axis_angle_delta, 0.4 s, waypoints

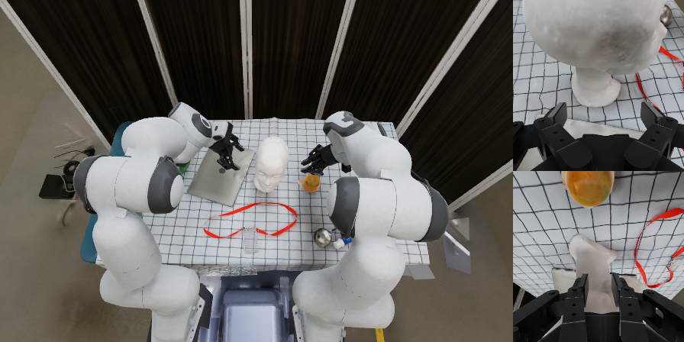R 505 -192 172, 3 64 -77, -100 6 1, 28. L 522 71 172, -7 -65 -76, -100 10 1, 85. Camera -116 -35 1184, 50 3 -86, 6 -100 0

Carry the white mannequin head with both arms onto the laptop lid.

right position: 0.3 0.2 0.2; rotation: 0.49 -0.78 -0.39 0.7; gripper: 2.8
left position: 0.2 0.3 0.2; rotation: 0.27 -0.14 0.95 1.8
